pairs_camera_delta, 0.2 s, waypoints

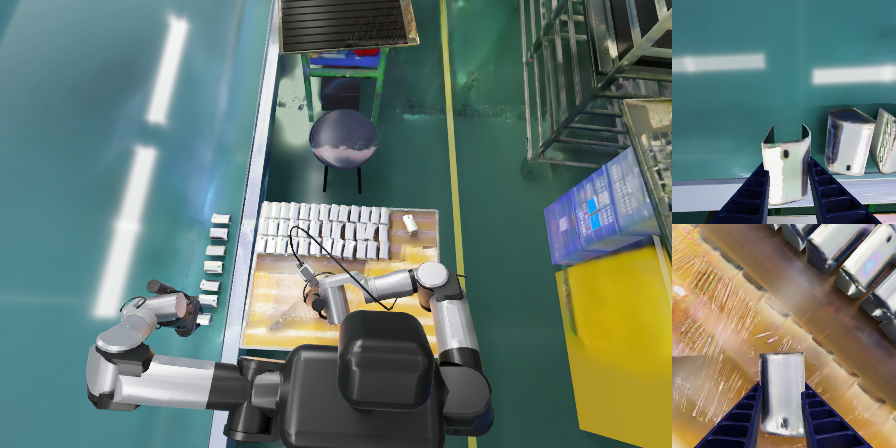R -63 220 1269, -26 3 96, 74 -63 22, 34. L -455 316 1240, 1 33 94, 6 -94 33, 34. Camera 1319, -1 -34 -94

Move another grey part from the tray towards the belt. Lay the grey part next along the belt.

R: position x=+0 y=+5 z=+12 rotation rx=-0.2 ry=+0.0 rz=-0.1 grip=-6 | L: position x=+0 y=+7 z=+13 rotation rx=-0.3 ry=+0.0 rz=-0.3 grip=-6
